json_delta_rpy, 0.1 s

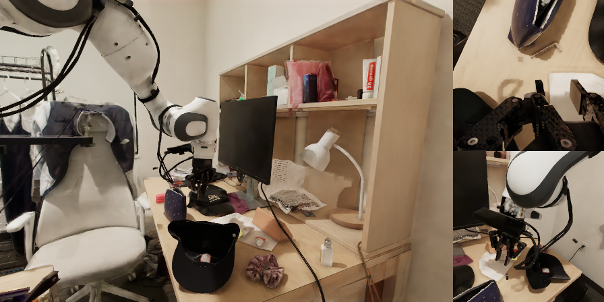R 584 213 146, 3 21 -98, 94 32 10, 34. Camera 225 -489 418, 55 82 -14, 83 -56 2

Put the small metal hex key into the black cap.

{"arm": {"position": {"x": 4.7, "y": 10.7, "z": -4.7}, "rotation": {"roll": -1.8, "pitch": 0.0, "yaw": 3.8}, "grip": 0.33}}
